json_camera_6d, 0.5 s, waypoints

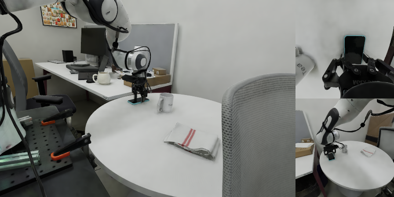R -58 13 1077, -5 94 34, -68 -28 68, 71. Camera 388, 5 -94 -34
{"arm": {"position": [-0.058, 0.013, 1.077], "rotation": [-0.735, 0.191, -0.650, -0.676, -0.284, 0.680], "gripper": 0.071}}

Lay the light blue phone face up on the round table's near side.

{"arm": {"position": [-0.057, -0.021, 1.064], "rotation": [-0.743, 0.186, -0.643, -0.667, -0.287, 0.688], "gripper": 0.031}}
